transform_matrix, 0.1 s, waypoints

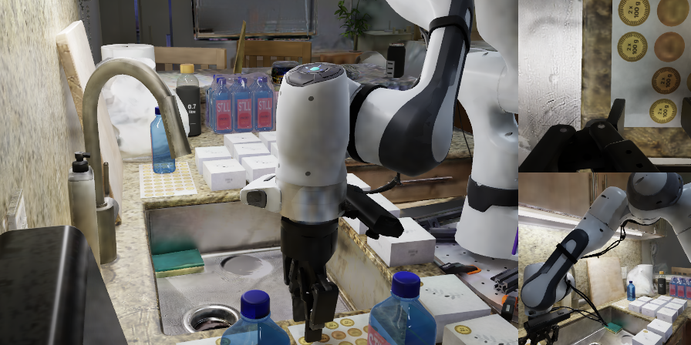R 549 202 22, -1 0 -100, 14 99 0, 40. Camera 875 772 459, -39 -87 -32, -91 41 0
matrix: -0.991 0.136 -0.006 0.549 0.136 0.991 -0.001 0.202 0.006 -0.002 -1.000 0.022; gripper: 0.040

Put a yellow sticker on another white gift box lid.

matrix: -0.988 0.153 0.007 0.553 0.153 0.988 0.003 0.210 -0.006 0.004 -1.000 0.023
